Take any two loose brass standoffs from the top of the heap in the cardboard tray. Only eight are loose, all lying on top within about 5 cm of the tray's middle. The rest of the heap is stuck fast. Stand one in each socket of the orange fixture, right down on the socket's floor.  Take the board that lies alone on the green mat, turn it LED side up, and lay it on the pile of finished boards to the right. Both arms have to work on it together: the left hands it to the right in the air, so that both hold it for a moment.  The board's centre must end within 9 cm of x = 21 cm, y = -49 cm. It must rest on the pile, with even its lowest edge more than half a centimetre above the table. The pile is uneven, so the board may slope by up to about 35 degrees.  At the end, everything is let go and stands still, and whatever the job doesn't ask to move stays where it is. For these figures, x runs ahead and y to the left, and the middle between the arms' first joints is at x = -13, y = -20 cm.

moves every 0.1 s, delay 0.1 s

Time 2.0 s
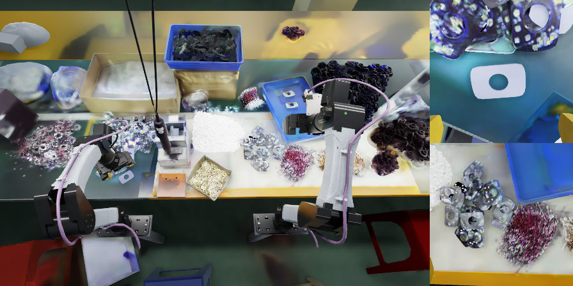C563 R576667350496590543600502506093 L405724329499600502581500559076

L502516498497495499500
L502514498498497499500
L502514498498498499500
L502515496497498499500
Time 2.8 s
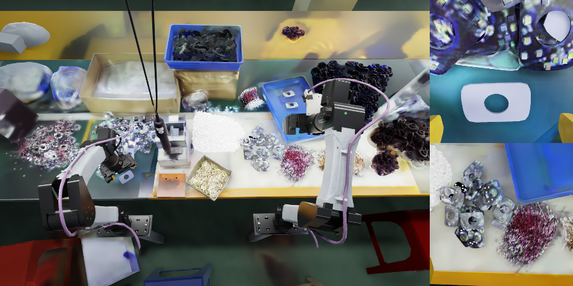C563 R576667350496590543600502506093 L405731329499600502579499562076

L502510494497499499500
L502510494497499499500
L501508494497499499500
L501507494497499499500
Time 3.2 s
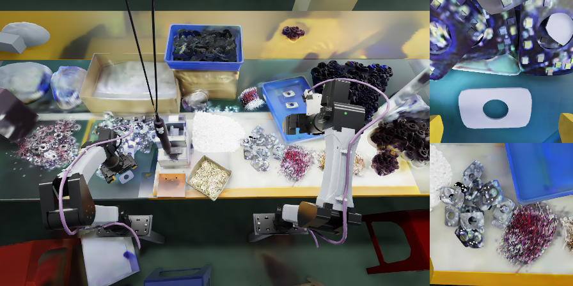C563 R576667350496590543600502506093 L405733330499600502579499562076

L501506494497499500500
L502505493496499500500
L502505493496499499500
L502505493496499499500
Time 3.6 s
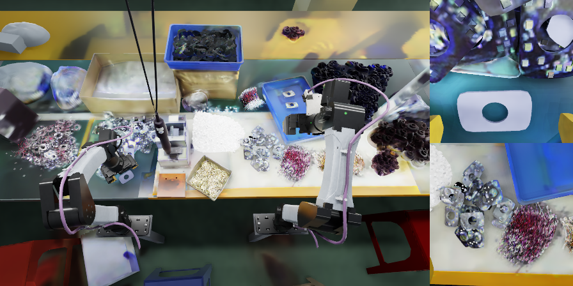C563 R576667350496590543600502506093 L405734330499600502578499562076

L502503494497499499500
L501502495
L501501497
L501501497
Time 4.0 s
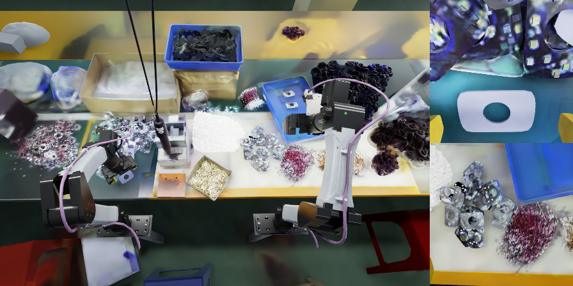C563 R576667350496590543600502506093 L405734329500600501578500563076

L501500497
L501500497
L501500498
L501500498
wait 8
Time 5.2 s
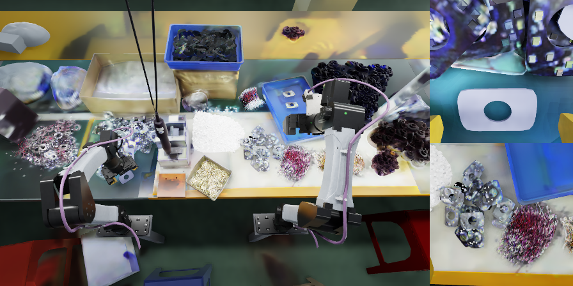C563 R576667350496590543600502506093 L405734328500600500578500563076

hold
L500502499
L501505498502500500500
L501505498
L500505501503500500500
